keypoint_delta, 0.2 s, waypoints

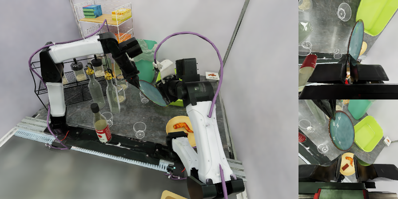R 80 417 490, -33 53 78, 79 -29 54, 41. L -56 454 602, 32 89 31, 90 -39 18, 4. Camera 682, 0 68 73, 100 0 0

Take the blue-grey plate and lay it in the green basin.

R494488499530507512525502499 L502495499504499497512497500
